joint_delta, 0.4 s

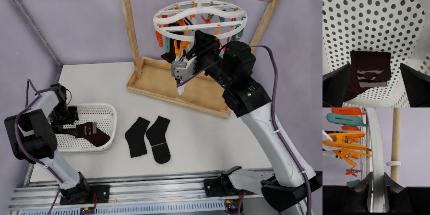R joints 24 71 87 -18 -8 -96, 364 -154 494, 85 53 -2, -4 9 100, 17. L joints 14 106 74 -59 -14 -83, 311 394 42, -8 23 -97, 99 13 -5, 85. Camera -126 -29 888, 52 -1 -85, -5 -100 -2

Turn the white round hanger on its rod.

R702656563587928535498 L496510478516501496501
